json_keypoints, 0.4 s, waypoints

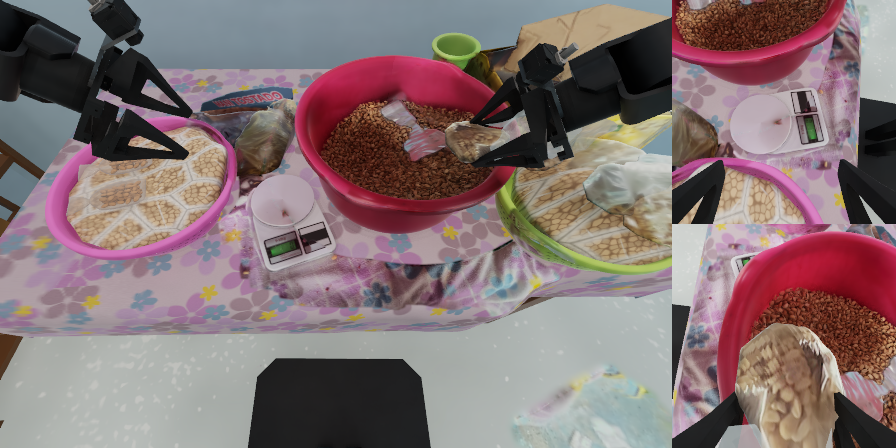R 508 -175 262, 14 69 -71, 97 3 22, 55. L 506 229 282, 15 -67 -73, -98 -20 -2, 77. Base. Camera 219 24 529, 51 -1 -86, 0 -100 1
{"right": {"points": [491.3, -257.1, 347.9, 471.8, -175.9, 253.9, 545.2, -173.6, 270.8]}, "left": {"points": [488.2, 309.3, 368.9, 458.6, 218.9, 281.1, 553.9, 238.6, 282.6]}, "base": [0.0, 0.0, 0.000]}

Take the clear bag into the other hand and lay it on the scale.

{"right": {"points": [465.4, -139.8, 348.6, 451.8, -52.3, 260.2, 519.7, -51.3, 278.8]}, "left": {"points": [454.6, 203.1, 380.4, 425.4, 112.2, 292.7, 522.2, 117.9, 309.9]}}
